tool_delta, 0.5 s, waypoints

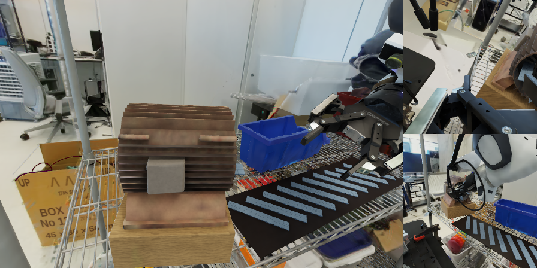R 197 140 256, -80 44 -40, -55 -32 77, 68. Camera 365, 3 42 91, 100 -7 0

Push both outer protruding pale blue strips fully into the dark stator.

R429567504457526549499
